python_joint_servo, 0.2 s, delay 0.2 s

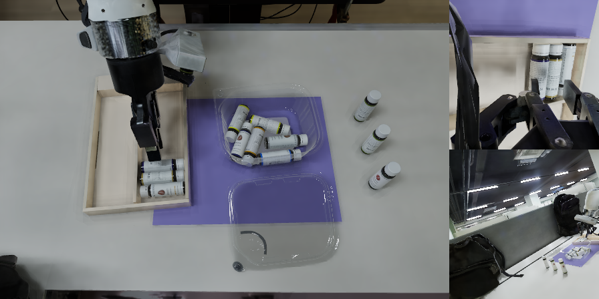R joints -52 44 20 -122 -60 190 104, 591 -202 60, 49 7 -87, 86 10 50, 28. Camera 836 -81 553, -44 0 -90, 1 100 -1
arm.servo_j([-0.908, 0.769, 0.342, -2.126, -1.054, 3.317, 1.811])
arm.gripper.move(0.028)

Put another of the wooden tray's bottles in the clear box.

arm.servo_j([-0.818, 0.792, 0.259, -2.099, -1.035, 3.359, 1.846])
arm.gripper.move(0.029)
